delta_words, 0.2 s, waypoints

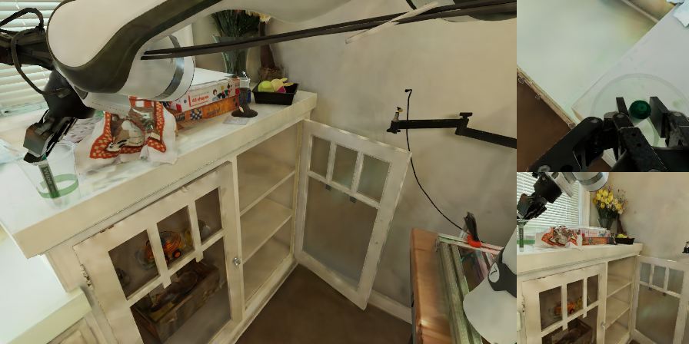R -385 222 439, -67 74 -7, -10 0 99, 28. Camera 720, 0 51 86, 100 0 0

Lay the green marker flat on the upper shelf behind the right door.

R right 0 tipaway 0 close 28
